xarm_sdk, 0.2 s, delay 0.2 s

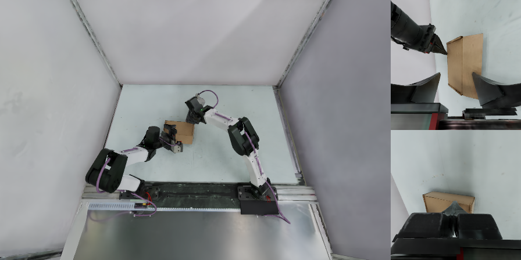R 418 62 68, 54 31 -79, -9 -90 -42, 0. L 317 137 83, 56 -69 -46, -59 6 -80, 88. Camera -179 2 985, 50 2 -87, 1 -100 -1
right.set_servo_cartesian([418.4, 62.2, 67.8, -151.9, -27.1, -19.4])
right.set_gripper_position(0)
left.set_servo_cartesian([317.4, 136.6, 83.5, -119.8, -22.3, -129.0])
left.set_gripper_position(844)

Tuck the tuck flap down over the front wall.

right.set_servo_cartesian([415.7, 61.3, 63.0, -153.0, -26.4, -18.6])
left.set_servo_cartesian([327.0, 135.0, 77.4, -118.9, -21.6, -129.3])
left.set_gripper_position(850)
